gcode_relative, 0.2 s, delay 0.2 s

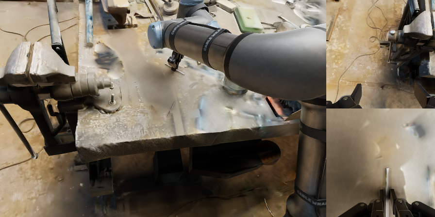R 715 -352 15, 0 0 -100, 66 -75 0, 15. L 375 366 369, 46 -3 -89, 1 -100 3, 87. Camera 76 0 699, 52 -28 -81, -29 -95 14

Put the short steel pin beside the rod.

T1 G91 G1 X0.5 Y0.2 Z0.3 A0.0 B0.0 C0.0 S15.2
T2 G91 G1 X0.0 Y0.0 Z0.0 A0.0 B0.0 C0.0 S87.4
